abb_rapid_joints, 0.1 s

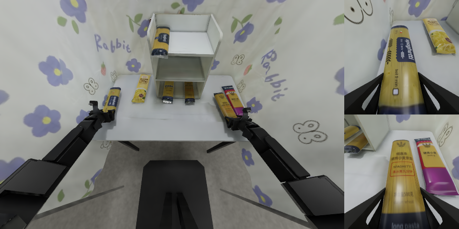R joints 10 36 8 -90 -36 0 19, 505 -356 49, 83 11 -55, 13 -99 -1, 69. L joints -1 -41 -13 78 43 3 -13, 554 437 49, 85 3 -52, 2 -100 -1, 70. Torso joints 40. Base. Camera 218 26 587, 50 -1 -87, -1 -100 1
T_ROB_R: MoveAbsJ [10.2,36.5,8.5,-90.4,-35.5,0.4,18.7], vmax, fine, tool0;
T_ROB_R: g_MoveTo 68.6;
T_ROB_L: MoveAbsJ [-0.9,-41.1,-13.0,77.9,42.7,3.1,-12.9], vmax, fine, tool0;
T_ROB_L: g_MoveTo 69.8;
Set_torso [40.0];
Set_base [0.0,0.0,0.0];

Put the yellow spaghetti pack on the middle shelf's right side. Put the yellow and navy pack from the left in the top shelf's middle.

T_ROB_R: MoveAbsJ [10.1,36.6,8.3,-90.7,-35.7,0.8,18.4], vmax, fine, tool0;
T_ROB_R: g_MoveTo 29.6;
T_ROB_L: MoveAbsJ [-0.9,-41.1,-12.8,78.6,42.9,2.7,-12.8], vmax, fine, tool0;
T_ROB_L: g_MoveTo 29.8;
Set_base [-0.2,0.0,0.0];
